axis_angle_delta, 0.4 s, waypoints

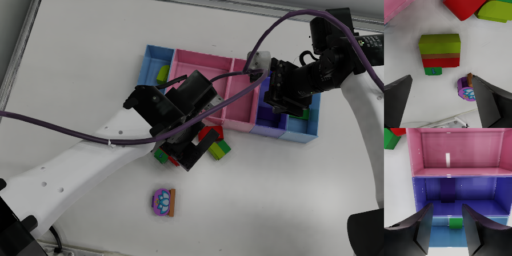R 443 -133 118, 0 48 -88, 100 -2 -1, 44. L 307 81 85, 13 -12 -98, -54 -84 3, 88. Camera 187 21 746, 25 4 -97, 17 -99 0

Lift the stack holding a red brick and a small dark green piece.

right position: 0.0 0.0 0.0; rotation: -0.25 -0.19 -0.95 0.1; gripper: 4.3
left position: -0.1 0.3 -1.2; rotation: 0.97 0.00 0.25 2.1; gripper: 8.8
